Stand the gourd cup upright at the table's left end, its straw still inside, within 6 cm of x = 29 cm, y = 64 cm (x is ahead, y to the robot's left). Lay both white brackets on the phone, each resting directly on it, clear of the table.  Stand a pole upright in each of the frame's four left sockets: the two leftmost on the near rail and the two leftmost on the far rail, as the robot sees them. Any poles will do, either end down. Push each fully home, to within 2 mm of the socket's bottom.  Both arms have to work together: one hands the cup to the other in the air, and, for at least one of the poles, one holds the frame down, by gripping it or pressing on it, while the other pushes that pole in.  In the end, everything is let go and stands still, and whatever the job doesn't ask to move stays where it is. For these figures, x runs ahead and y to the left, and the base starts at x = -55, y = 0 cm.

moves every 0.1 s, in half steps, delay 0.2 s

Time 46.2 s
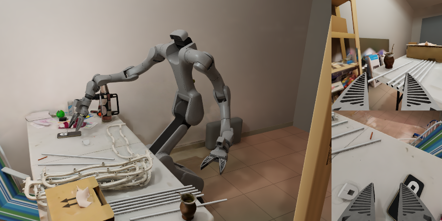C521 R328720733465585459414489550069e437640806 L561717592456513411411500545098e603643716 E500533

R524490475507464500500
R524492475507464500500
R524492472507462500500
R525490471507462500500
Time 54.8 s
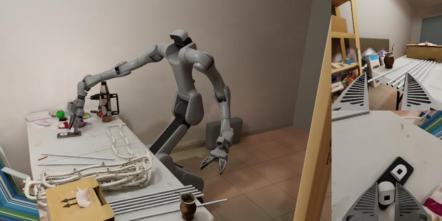C521 R318734754475594476417491555045e425632794 L561717592456513411411500545099e603643716 E500533

R498502496
R497498498
hold
hold
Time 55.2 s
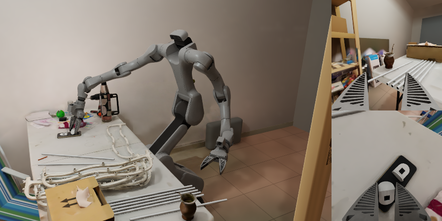C521 R319735753475594476417491555045e425632793 L561717592456513411411500545099e604642716 E500533

hold
R497500501502498501514 L496500495501502498494
R498500499502498501513 L492500490505504496494
R499488497500500500508 L484502482510508492488
R499480497 L477502477515512488488
R499456504 L466502468518518484488
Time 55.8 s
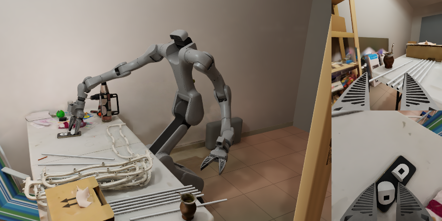C521 R318734753474594476416490554056e425632794 L559716590454517413412501547088e607640714 E500533

R503434502 L461502461523520480488
R534434492494494498495 L460500456525522478488
R565444486492486497495 L459498457525522478488
R597482489492480497493 L457498456525522478488
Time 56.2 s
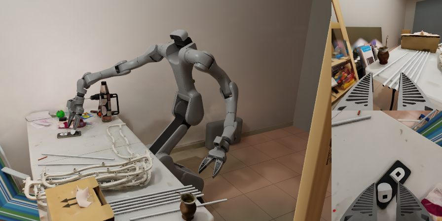C521 R319722750474593473415491552055e426630801 L552716583447536424419503558067e615632706 E500533

R615510484491478496493 L456500455525524478488
R624528485491476496493 L458502459525524478488
R624526481491474496493 L458500462523522477488
R624526481491474496493 L463502470522520474488
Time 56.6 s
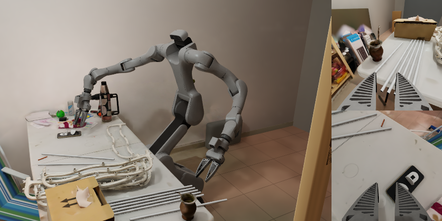C521 R339718744479590462408495540044e433628818 L546716574443557440429503570046e620624688 E500533

R621524478489474495495 L468506473521520473488
R622524477489474495500e552500552 L477508477519518472488
R622522477488474497500e553504546 L481508478519516472488
R636534479489474495500 L484510482519516469492
